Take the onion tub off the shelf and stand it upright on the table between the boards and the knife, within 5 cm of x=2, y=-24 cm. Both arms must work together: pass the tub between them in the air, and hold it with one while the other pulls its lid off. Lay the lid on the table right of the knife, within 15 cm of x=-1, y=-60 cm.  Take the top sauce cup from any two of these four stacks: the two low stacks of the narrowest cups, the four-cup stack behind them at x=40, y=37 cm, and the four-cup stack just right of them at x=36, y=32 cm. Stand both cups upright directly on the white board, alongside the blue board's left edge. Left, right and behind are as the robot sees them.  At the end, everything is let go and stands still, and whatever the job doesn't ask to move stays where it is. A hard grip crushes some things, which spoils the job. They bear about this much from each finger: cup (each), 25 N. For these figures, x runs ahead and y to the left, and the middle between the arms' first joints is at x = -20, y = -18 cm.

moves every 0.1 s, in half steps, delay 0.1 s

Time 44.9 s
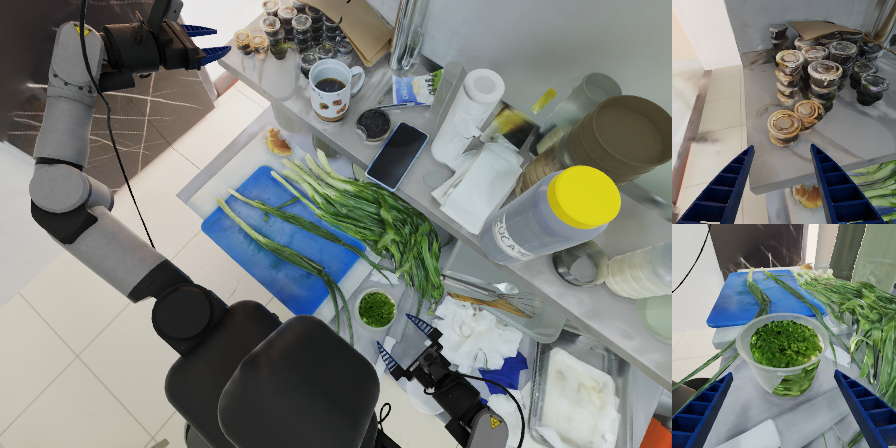C572 R537729254437529572575500566102e549694148 L434647411571543557562501422057e387629307

L520514513
L514512512
L514512509
L510510507
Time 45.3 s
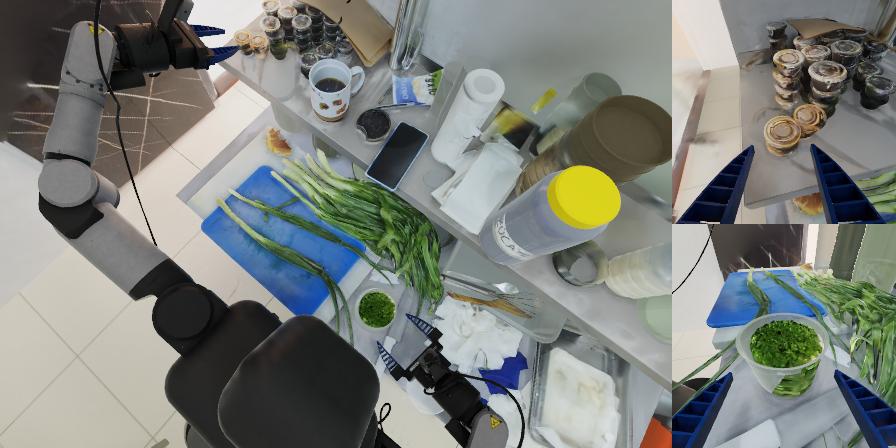C572 R537729254437529572575500566102e549694148 L437649413571543556562501422057e389630309

L510510507
L512508509
L510508507
L509508506
